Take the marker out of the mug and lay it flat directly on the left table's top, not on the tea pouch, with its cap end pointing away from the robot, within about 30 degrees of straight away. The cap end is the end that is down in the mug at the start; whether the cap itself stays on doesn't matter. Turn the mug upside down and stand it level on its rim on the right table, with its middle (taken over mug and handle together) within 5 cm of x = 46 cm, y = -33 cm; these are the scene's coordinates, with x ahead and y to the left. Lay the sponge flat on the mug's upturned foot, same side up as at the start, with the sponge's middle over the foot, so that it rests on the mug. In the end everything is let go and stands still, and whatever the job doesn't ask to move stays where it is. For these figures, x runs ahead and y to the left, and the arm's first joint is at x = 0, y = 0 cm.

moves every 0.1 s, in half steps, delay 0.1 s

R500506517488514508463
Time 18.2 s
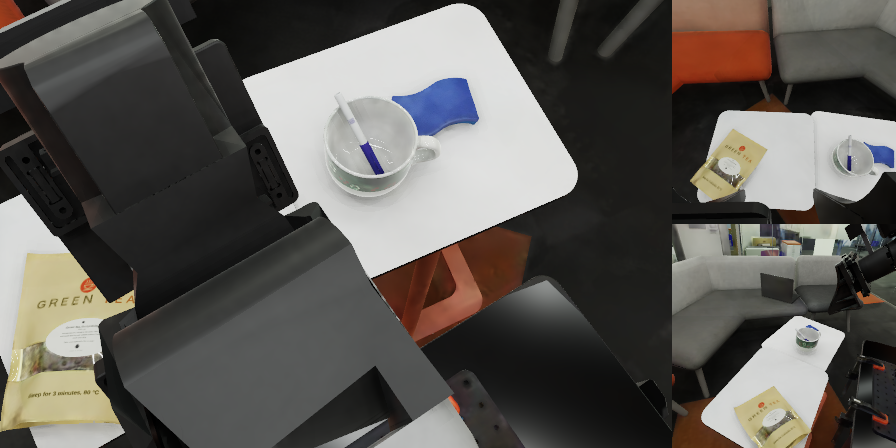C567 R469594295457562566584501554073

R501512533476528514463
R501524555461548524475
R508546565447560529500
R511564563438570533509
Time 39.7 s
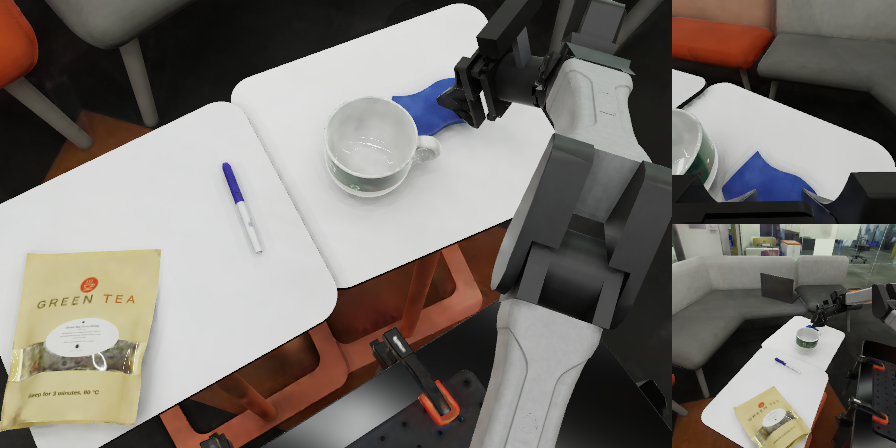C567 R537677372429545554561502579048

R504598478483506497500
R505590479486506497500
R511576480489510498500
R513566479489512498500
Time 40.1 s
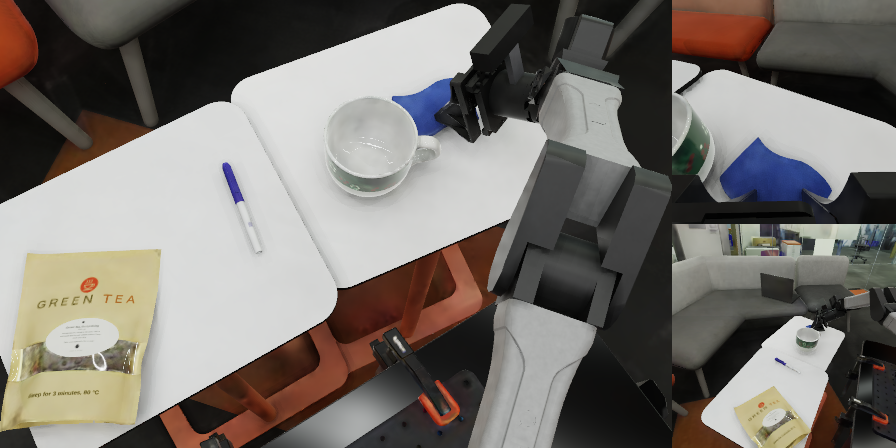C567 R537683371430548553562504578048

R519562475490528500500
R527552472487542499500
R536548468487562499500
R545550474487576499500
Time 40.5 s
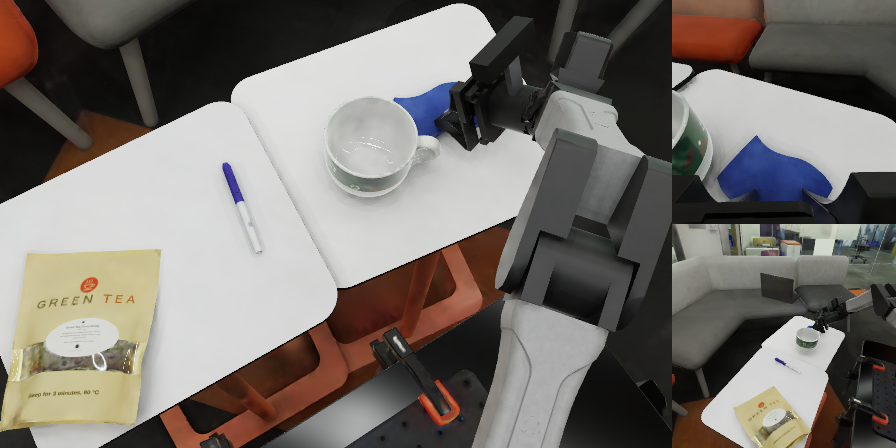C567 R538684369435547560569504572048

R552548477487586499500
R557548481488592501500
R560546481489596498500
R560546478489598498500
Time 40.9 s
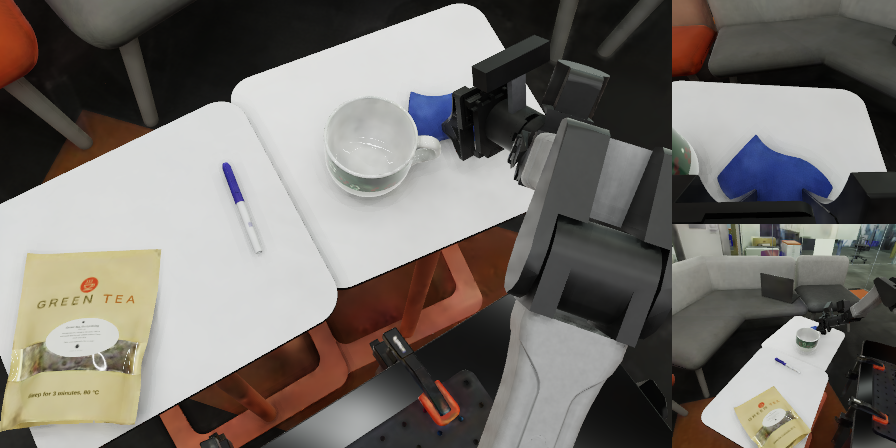C567 R542684366457547577588505546048

R564544473489598498500
R568544468487600499500
R572544463487600499500
R573546458486600497500
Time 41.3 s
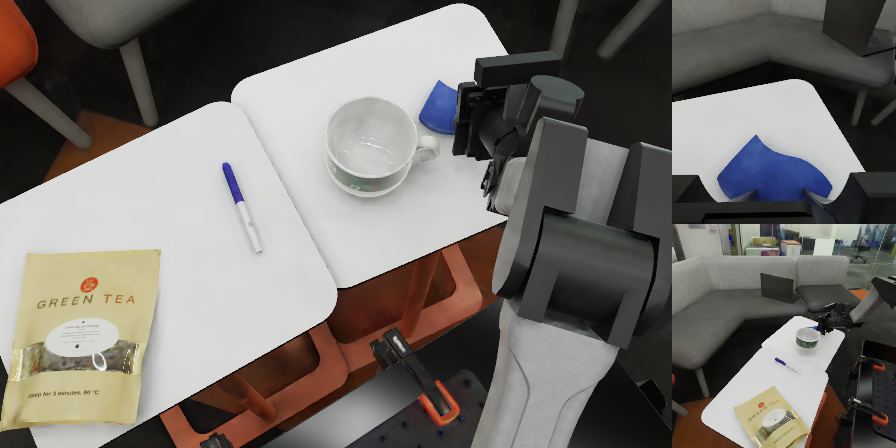C567 R547684365490547588600505509048

R571546452486600497500
R569546446486598497500
R566540443486592497500
R563536443486586497500
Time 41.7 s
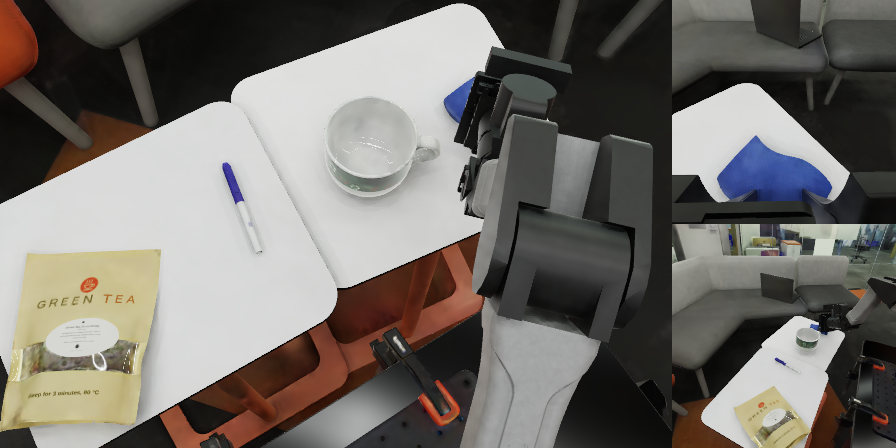C567 R553684365526547584595504468048

R554520451486570497500
R544506461489556498500
R530484473493538497500
R520462487498524497500
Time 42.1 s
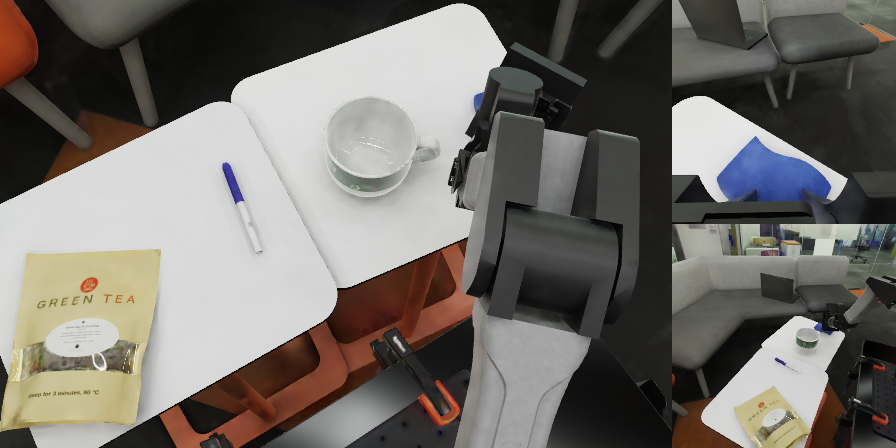C567 R560684361551548572581502441048

R509432496501516497500
R503410501503510498500
R484400491498512504500
R468406481491516508500
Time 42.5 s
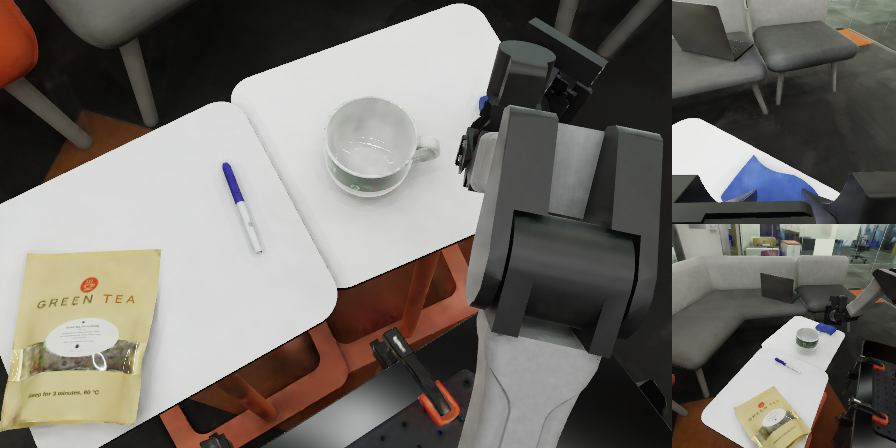C567 R563671362557545569576502435048

R435428464477526520500
R408450456467536530500
R386468449459544540500
R376478439455552545500
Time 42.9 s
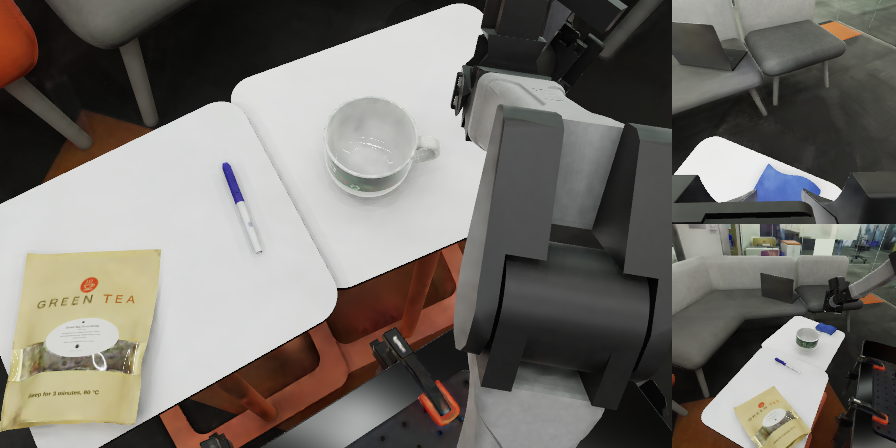C567 R555652362560552561569507428048

R378494421452558550500
R381510407450562551500
R383548398448564555500
R378586387440562558500
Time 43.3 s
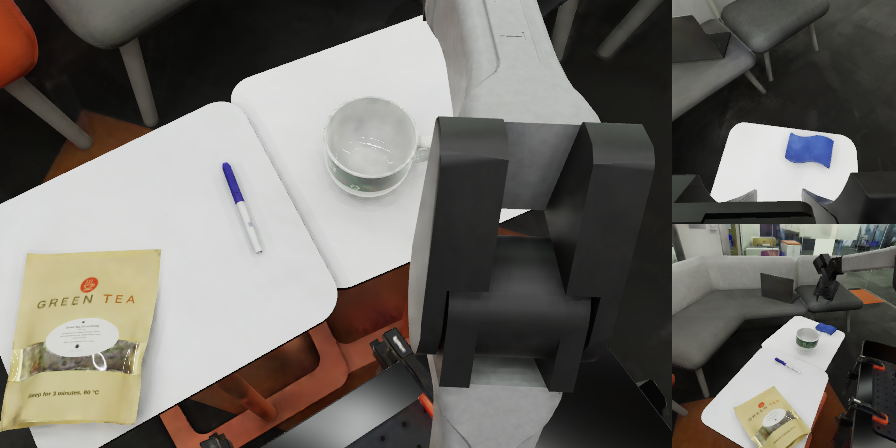C567 R536635363556569545548517414048

R372612386442560561500
R367612392448558562500
R376600406456554556500
R386588428466550550500
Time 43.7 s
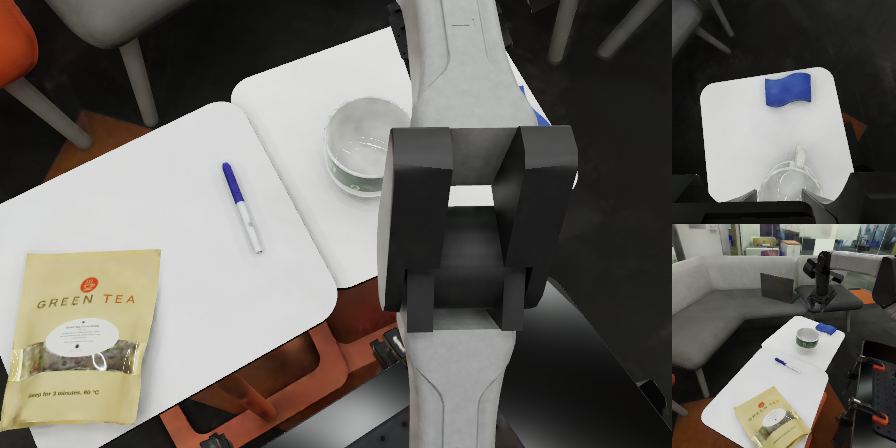C567 R519642353541589518520510403048

R420570453478536535500
R449556472485524520500
R472550480485512510500
R482540488489506505500
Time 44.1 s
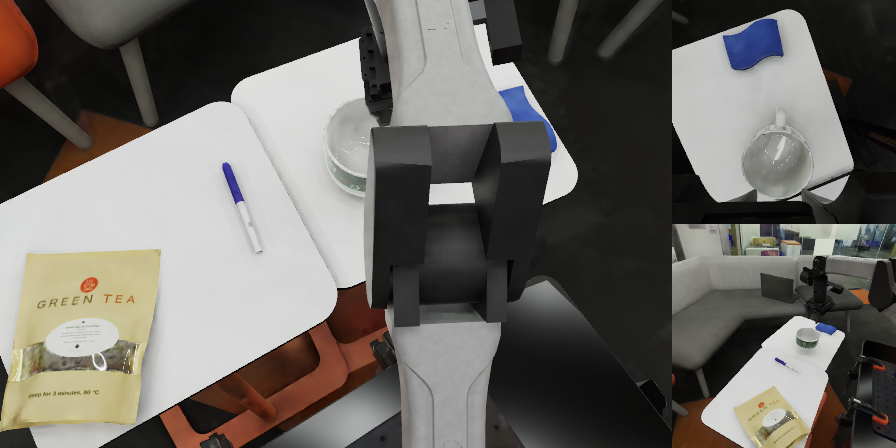C567 R508646348527596505503505400048

R486540490489504502500
R487542492491502501500
R489540491491502501500
R491528494493500500500
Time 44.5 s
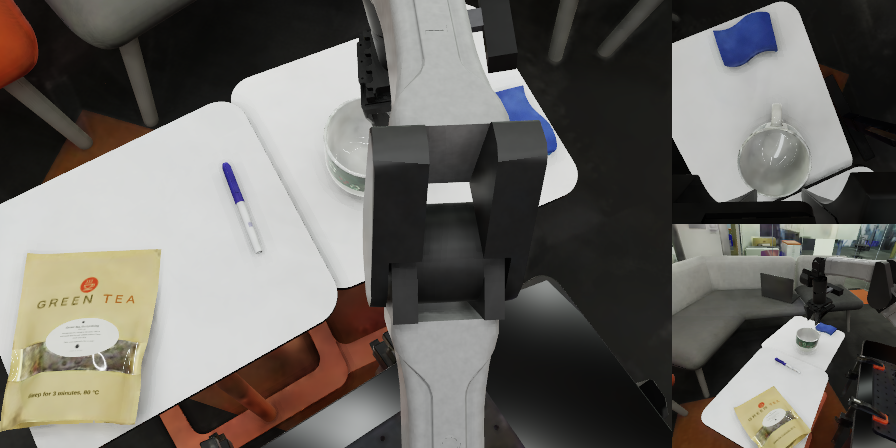C567 R507648347526597502500502400048

R495516496
R499506498
R503496501
R502492503
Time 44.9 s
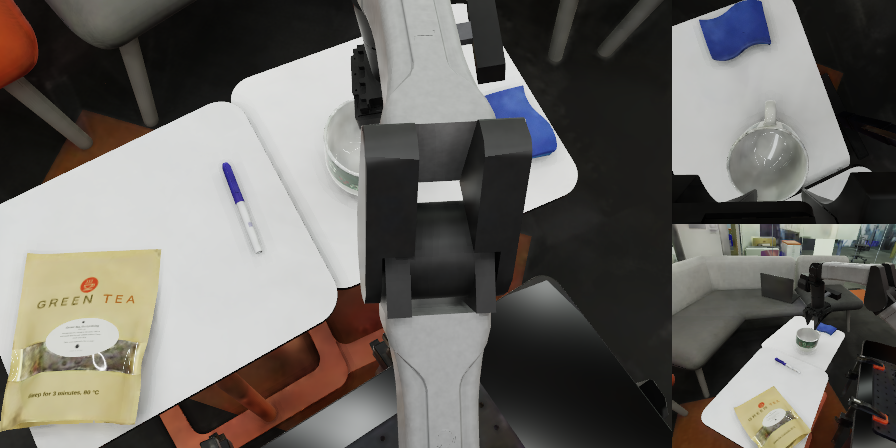C567 R506652346526597499500499400048

R502492503
R502492503
R502492503
R502492503
R502492503
R502492503
R502492503
R502492503
R502492503
R502492503
R502492503
R501492504
R499494503
R523500506
R547508509
R573518511502502499500
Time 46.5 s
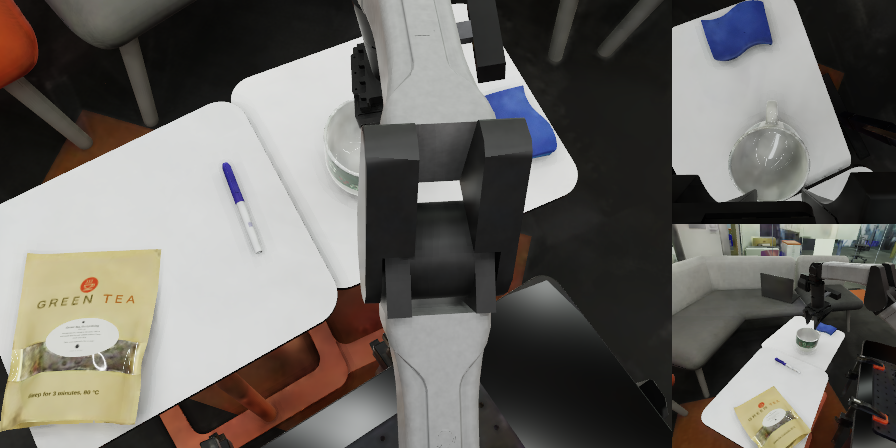C567 R506652346526597500501500400048

R598526513
R598542513
R586558512
R553586507493498500500
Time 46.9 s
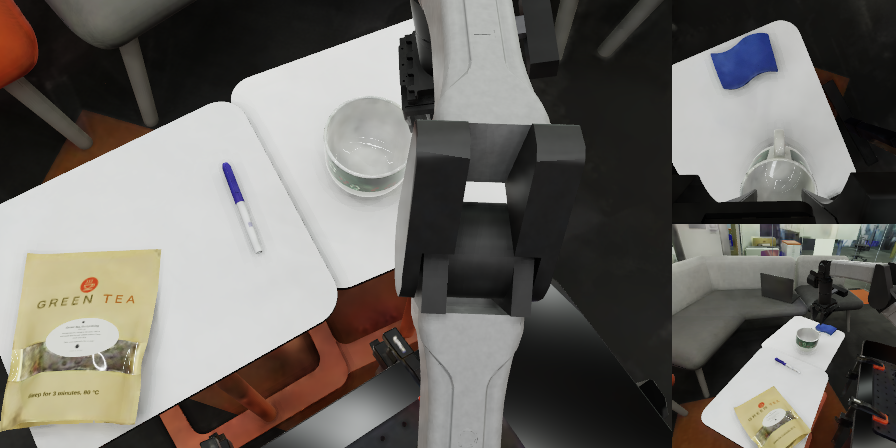C567 R522651350526596504497505400048

R529608500490496500500
R514620493488496501500
R510620490488496501500
R510618490491496501500
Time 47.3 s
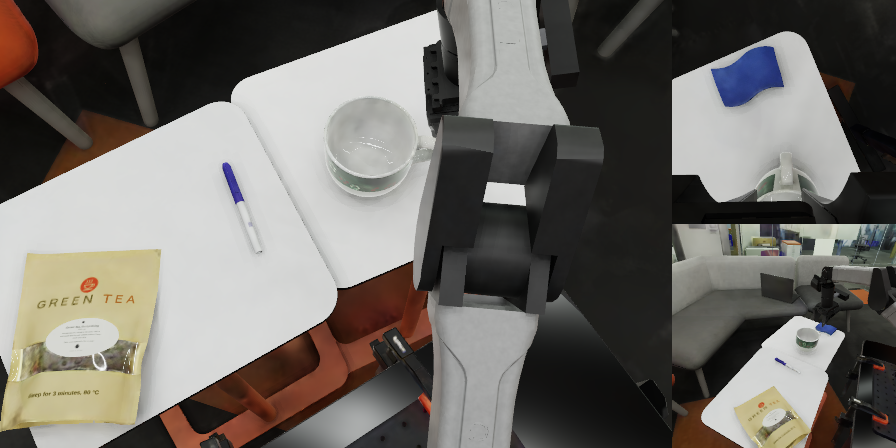C567 R526659351526596504497504400048

R514618488491498501500
R515610483489498502500
R517598486489500502500
R513580484489500502500
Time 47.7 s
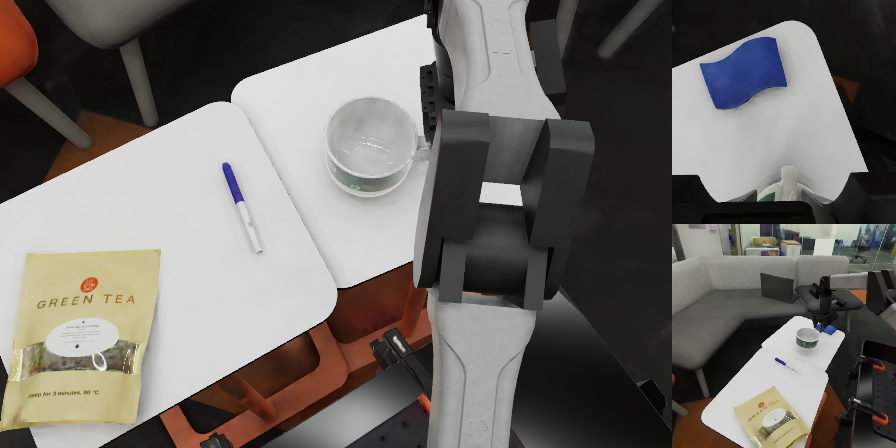C567 R527669352527596504499505400048

R508566480489500502500
R504552481489498502500
R504548481489498502500
R501548477489498502500
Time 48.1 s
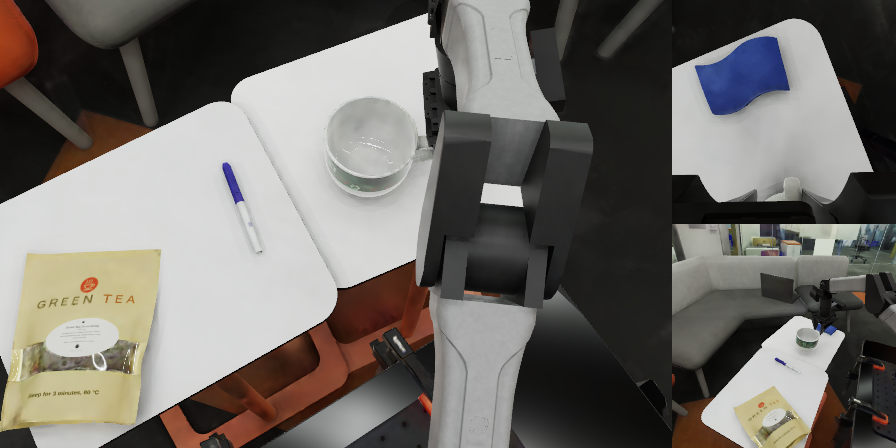C567 R528672352527596504498505400048

R501548477489500502500
R501546477489500502500
R501538480489500502500
R501522487494500502500
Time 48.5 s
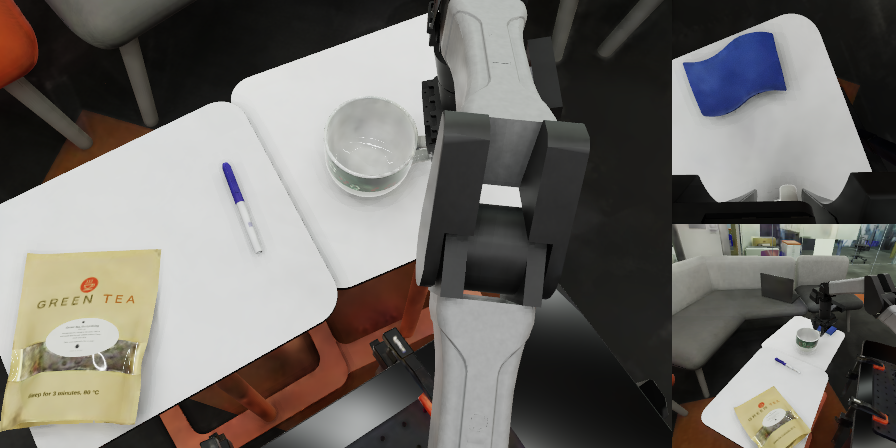C567 R528676351526596502499502400048

R499504496
R498490501
R498488504
R498488504
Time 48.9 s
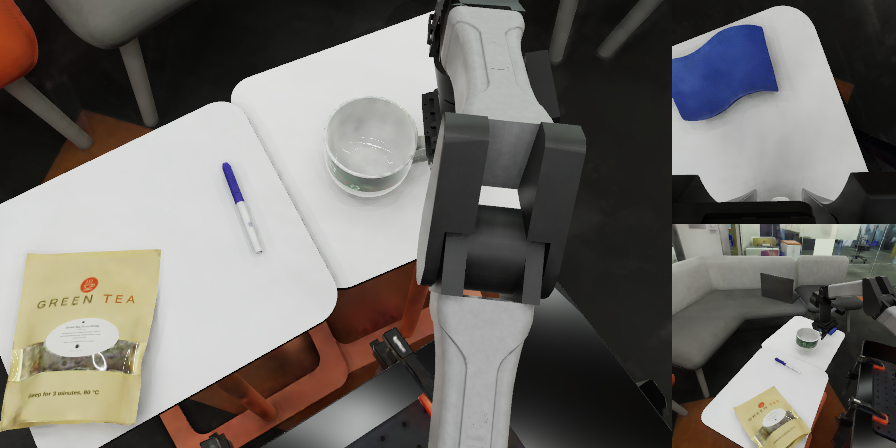C567 R529679349526597499499499400048

R498488504
R499488503
R499490503
R501488504
R500486507
R500486507
R500486507
R500488507
R500488507
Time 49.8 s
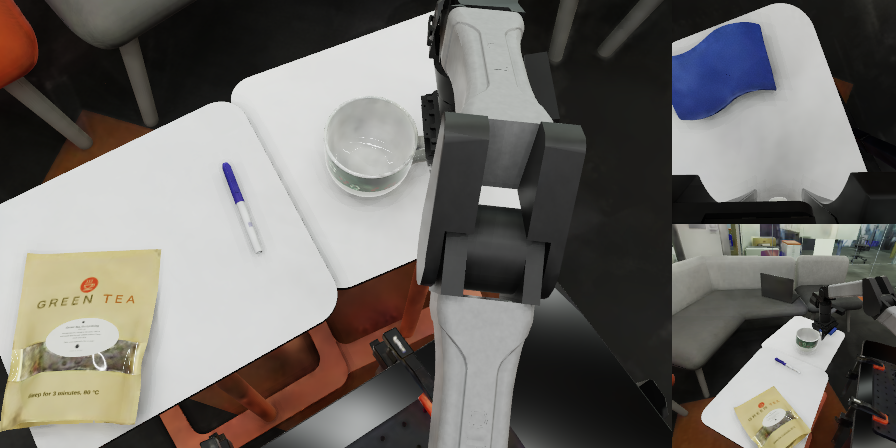C567 R528679349526597499499499400048

R501492504
R499496503
hold
hold
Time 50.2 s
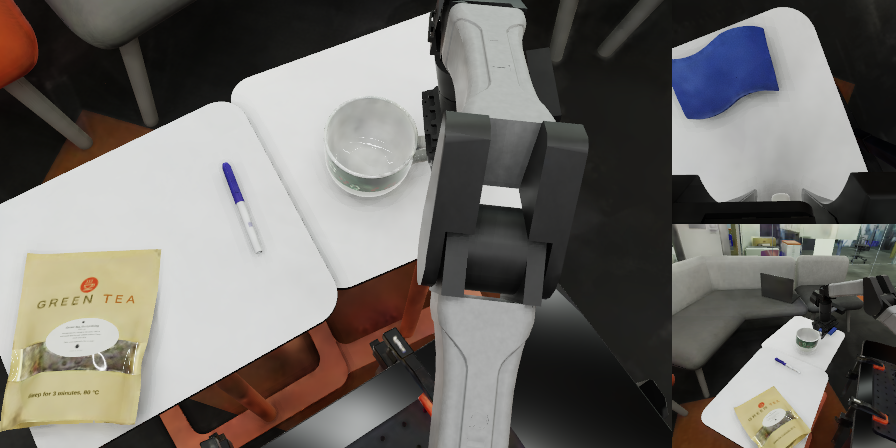C567 R528678349526597500499500400048

hold
R500500500500500500495
R500500500500500500495
R500500500500500500492
R500500500500500500492
R500500500500500500492
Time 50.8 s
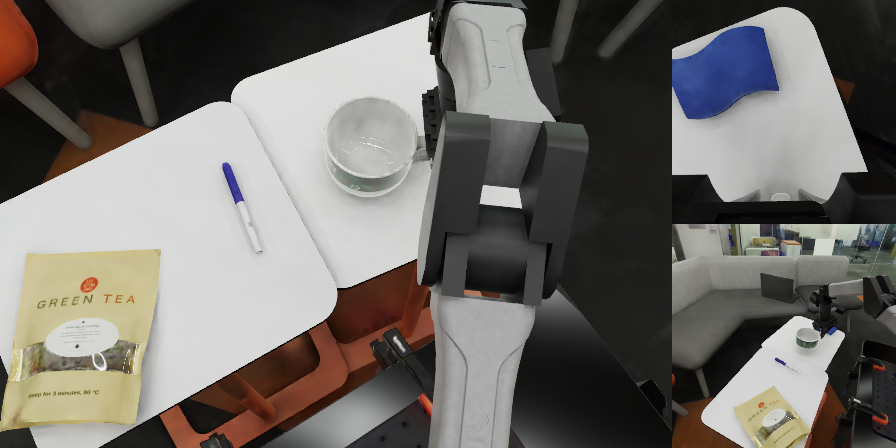C567 R528678349526597500499500400031

R500500500500500500492
R500500500500500500495
R500500500500500500492
R500500500500500500492
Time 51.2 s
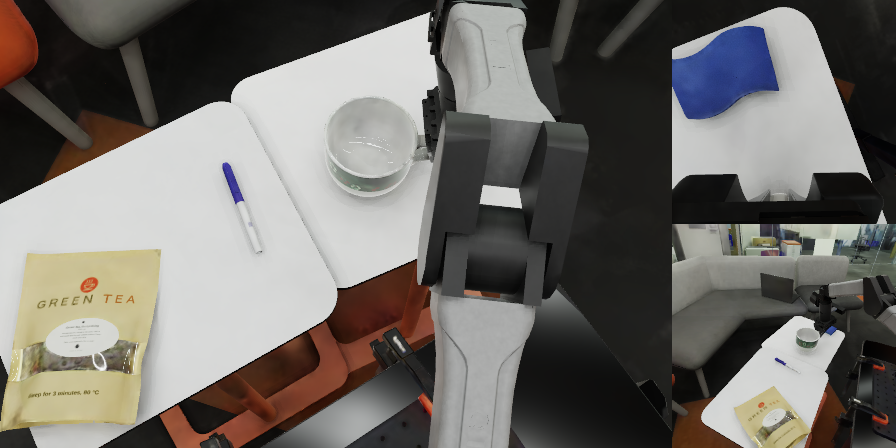C567 R528678349526597500499500400022

R500500500500500500492
R500500500500500500493
R500500500500500500495
R500500500500500500495
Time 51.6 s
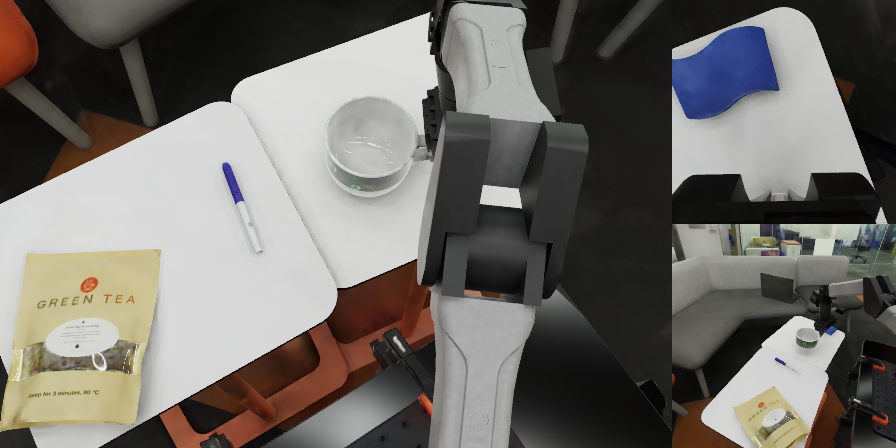C567 R528678349526597500499500400016

R500500500500500500506
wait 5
R493482500
R486464500
R473438499499500503500
R463414499500502507500
R438394498502500521500
R421382498502500532500
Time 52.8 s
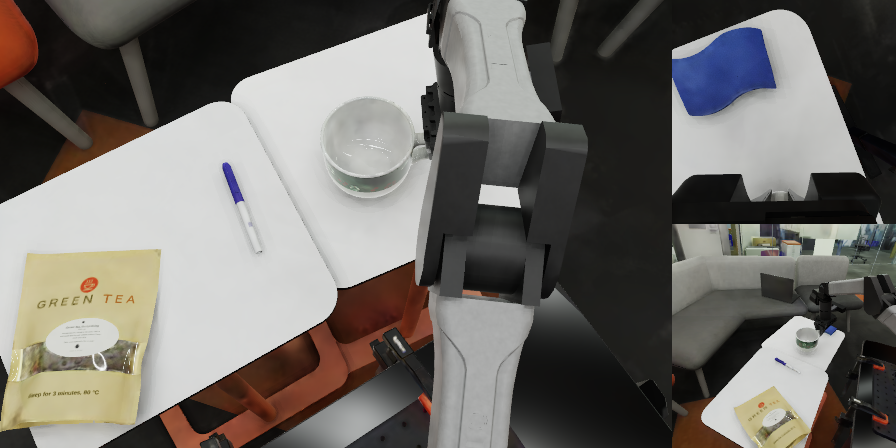C567 R527674349525597498498499400016

R407382491503500547500
R401388485504502555500
R407400481503502558500
R414408476500502558500
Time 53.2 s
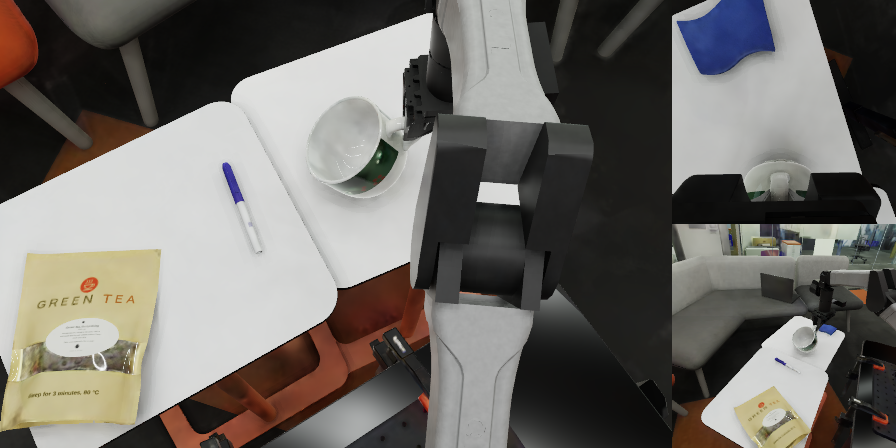C567 R516660348507600499499499400016

R436432483500502543500
R453452491501502530500
R468460495502502521500
R476462500504502517500
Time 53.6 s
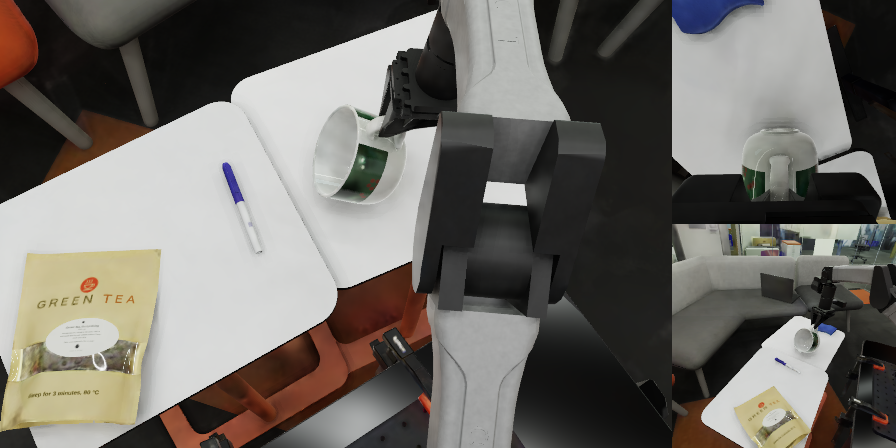C567 R509654345491600498499498400016

R482462502503502512500
R483462504505502511500
R486464505506502508500
R490468507506500505500
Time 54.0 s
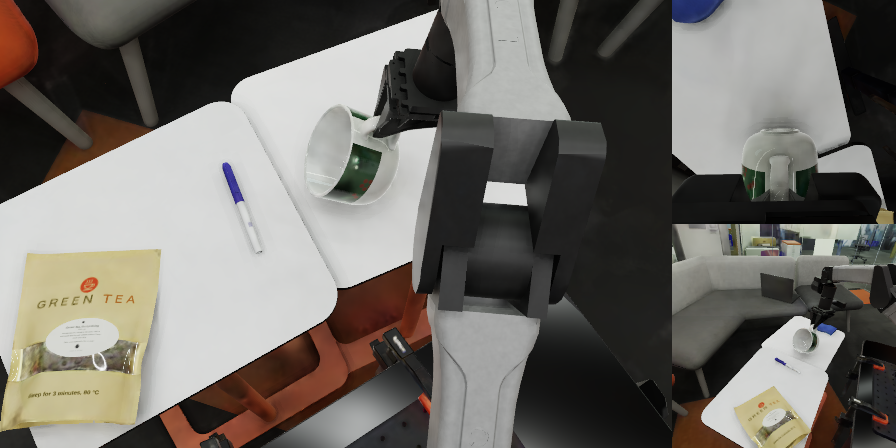C567 R507653345488599498499497400016

R495480506505500504500
R498496504
R501506502
R503508501
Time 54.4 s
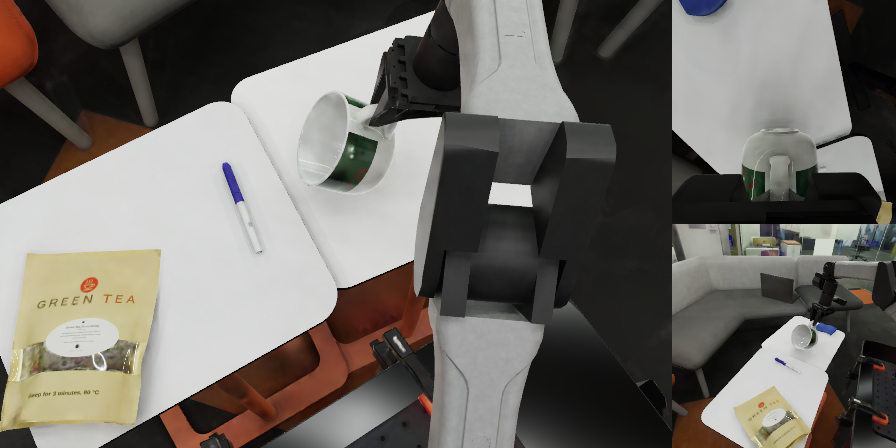C567 R506648346485599500499500400016

R503510501
R502510503
R502510503
R506504508504488492490
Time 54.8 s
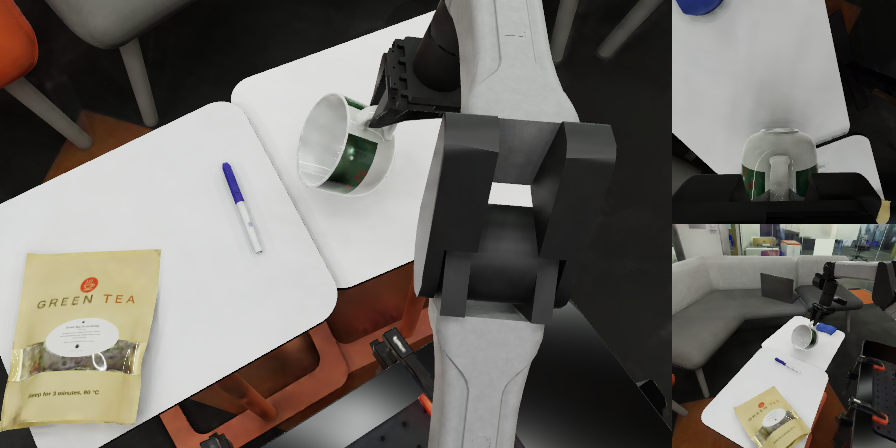C567 R506648345485599500499500400016

R509502513506476484490
R512500518514460474490
R516510513514450464490
R517522503510442457490
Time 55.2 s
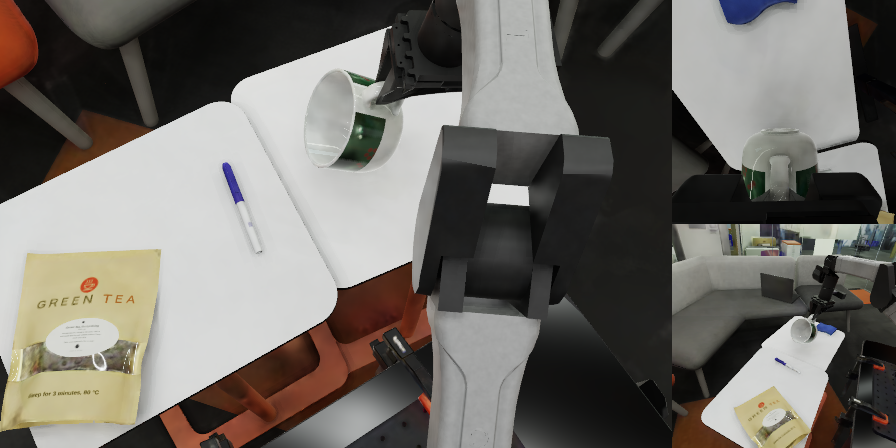C567 R508643350490599509508510401016

R515520504512436453490
R518508519516434453490
R526504528520434450490
R532492536521434449490
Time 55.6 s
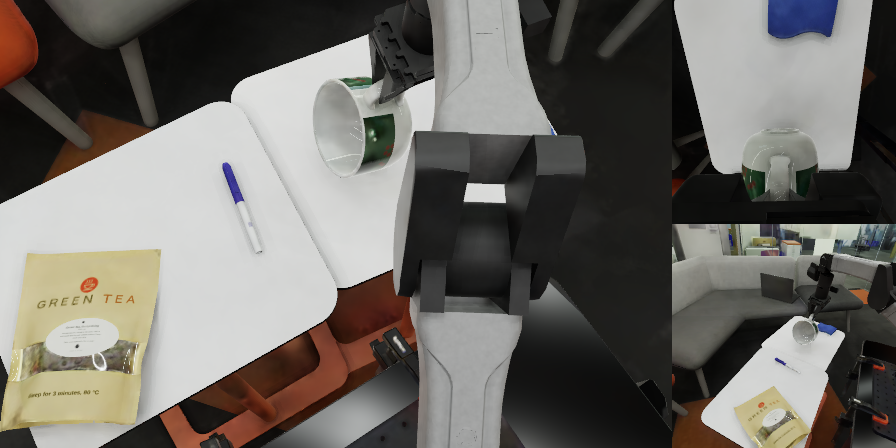C567 R508643350503599514538512408015

R535484544525434447490
R535474551525434447490
R534466557527434448490
R532462558531434453490
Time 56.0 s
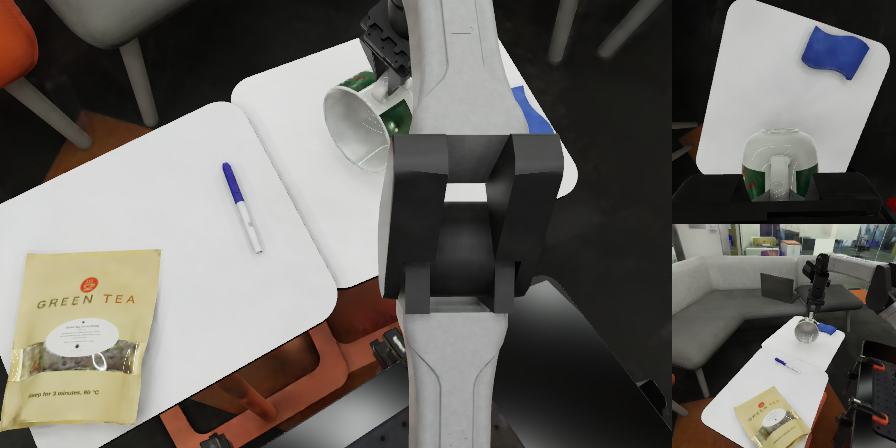C567 R510644353513596524567509426015

R533464560534434458490
R533462560537432465490
R534458569543430471490
R529458579549428479490
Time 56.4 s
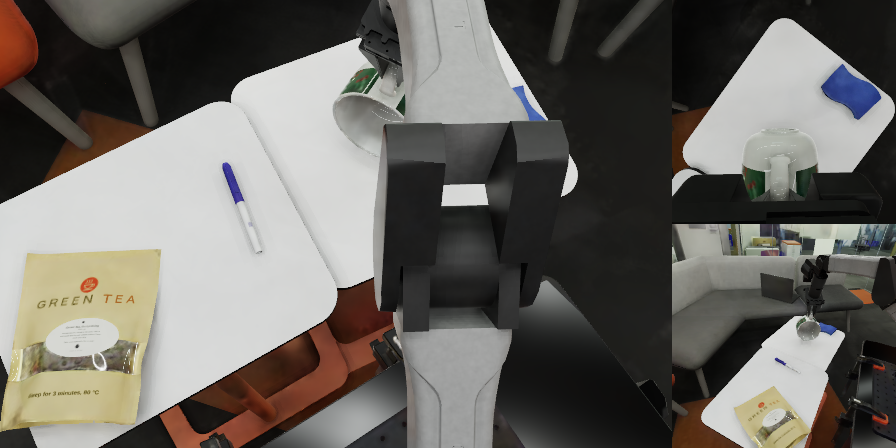C567 R513644355513592537590505457015

R528458585550426485490
R531458585550426488490
R533458584551428490490
R532456580551426490490
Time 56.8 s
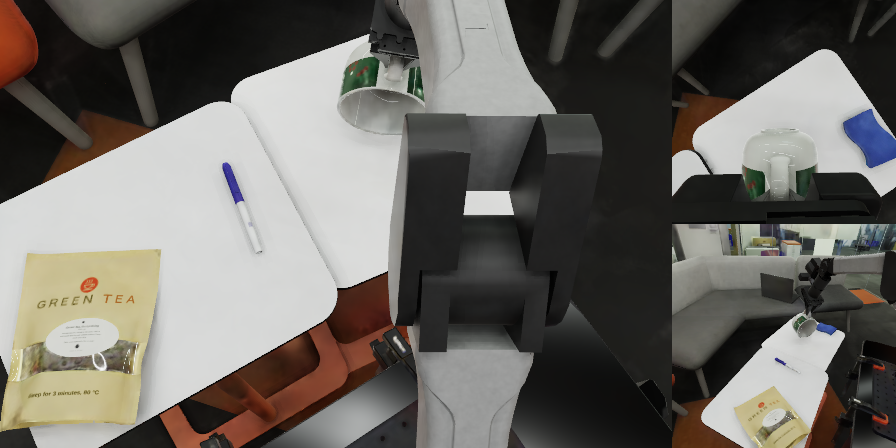C567 R515645360497587549599510488015

R524454575551426490490
R518454573550428492490
R513462569550432492490
R509476557544446494490
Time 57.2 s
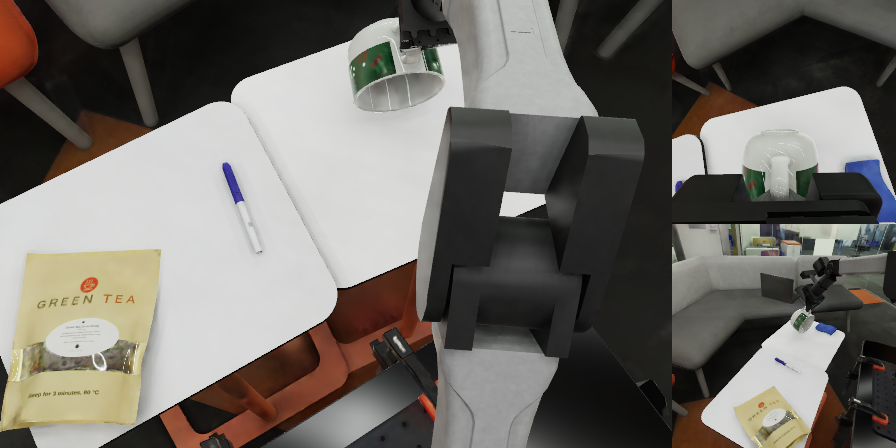C567 R519644366478579557597512522015

R509492549542458494490
R510510537535474495490
R513524523531484496490
R515518514529492497490
